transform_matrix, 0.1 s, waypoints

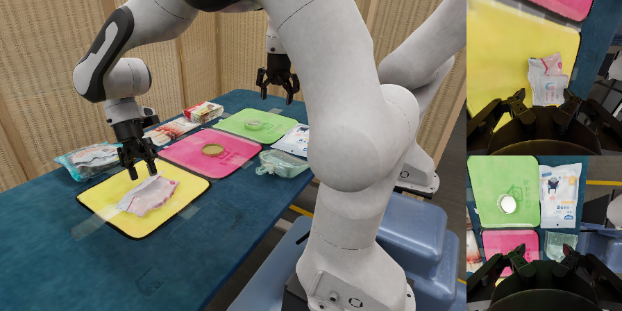R 364 -151 188, 0 0 -100, -100 0 0, 85. L 538 285 53, -47 17 -86, -88 -9 46, 85. Camera -68 691 520, 51 -70 -50, -81 -59 0
right matrix: -0.001 -1.000 -0.001 0.364 -1.000 0.001 0.001 -0.151 -0.001 0.001 -1.000 0.188; gripper: 0.085
left matrix: 0.005 -0.881 -0.474 0.538 -0.982 -0.095 0.166 0.285 -0.191 0.464 -0.865 0.053; gripper: 0.085

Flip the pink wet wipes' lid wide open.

right matrix: 0.002 -1.000 -0.004 0.364 -1.000 -0.002 -0.001 -0.151 0.001 0.004 -1.000 0.188
left matrix: 0.080 -0.977 -0.195 0.511 -0.978 -0.115 0.175 0.292 -0.193 0.177 -0.965 0.051
